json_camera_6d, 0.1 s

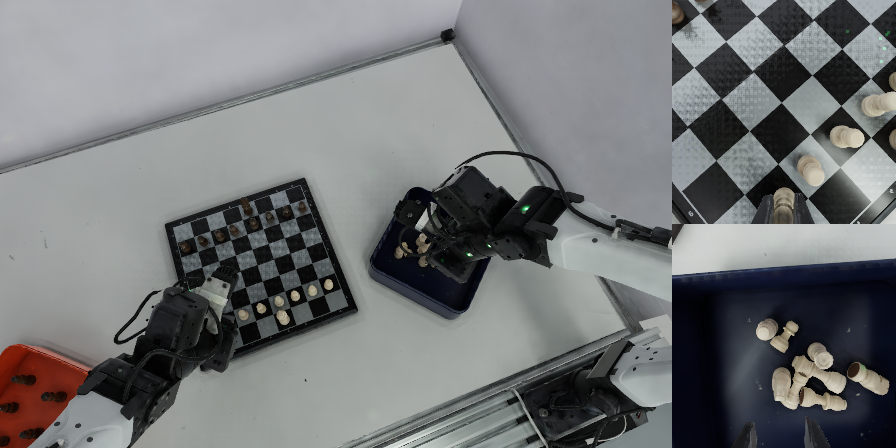R 171 48 729, -25 22 94, 55 -77 33, 29. L -185 162 715, 19 -11 98, 93 33 -15, 10. Camera 771, 0 -39 -92
{"right": {"position": [0.171, 0.048, 0.729], "rotation": [-0.796, -0.600, -0.073, 0.550, -0.769, 0.326], "gripper": 0.029}, "left": {"position": [-0.185, 0.162, 0.715], "rotation": [0.310, -0.936, -0.168, 0.931, 0.335, -0.145], "gripper": 0.010}}

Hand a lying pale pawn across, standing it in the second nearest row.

{"right": {"position": [0.171, 0.048, 0.729], "rotation": [-0.796, -0.600, -0.073, 0.550, -0.769, 0.326], "gripper": 0.029}, "left": {"position": [-0.185, 0.161, 0.716], "rotation": [0.304, -0.938, -0.166, 0.934, 0.327, -0.142], "gripper": 0.026}}
